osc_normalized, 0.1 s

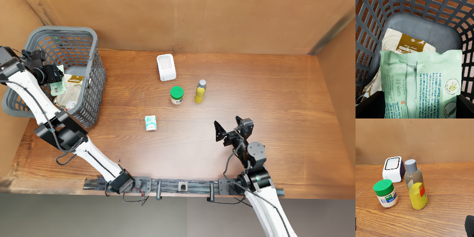R 247 -165 199, 93 34 -15, 31 -93 -20, 98. L 422 566 242, 57 3 -82, 23 -97 12, 62. Camera -41 38 943, 37 0 -93, 2 -100 1

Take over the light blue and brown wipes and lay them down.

[0.007, 0.023, 0.014, 0.012, 0.021, 0.017, -1.00, -0.011, -0.021, 0.062, -0.017, -0.033, 0.027, -0.14]
